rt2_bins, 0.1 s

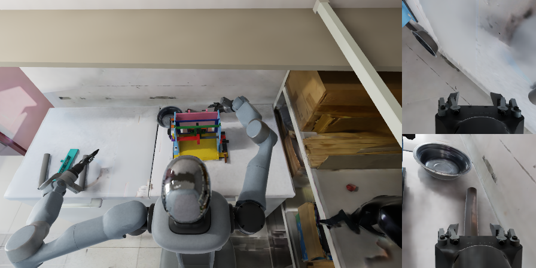R 768 -75 62, 38 64 -67, 92 -22 31, 64. L 427 594 100, 91 -28 -31, 0 75 -66, 65. Camera -174 -43 1177, 56 1 -83, 1 -100 -1

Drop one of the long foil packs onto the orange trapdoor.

0 128 128 128 128 128 128 93 127 132 129 130 128 129 94
